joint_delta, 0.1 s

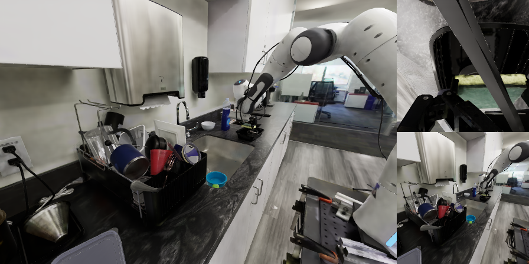R joints -23 45 -15 -90 -26 144 83, 578 -491 99, -6 -47 -88, 99 -12 0, 75. Camera 247 570 441, 54 -77 -34, -82 -58 0

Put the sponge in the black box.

R500526498503496522511460
